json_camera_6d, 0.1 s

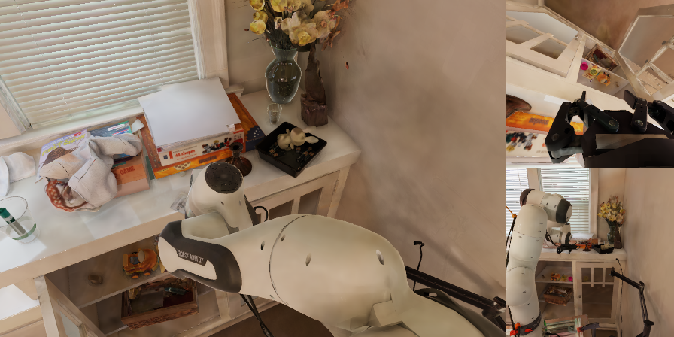R -162 162 864, -32 43 84, -61 59 -53, 85. Camera 749, 0 -69 -72
{"arm": {"position": [-0.162, 0.162, 0.864], "rotation": [0.728, 0.681, -0.077, -0.609, 0.590, -0.531], "gripper": 0.085}}

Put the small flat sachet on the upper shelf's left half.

{"arm": {"position": [-0.149, 0.075, 0.868], "rotation": [0.786, 0.615, 0.063, -0.455, 0.645, -0.613], "gripper": 0.086}}
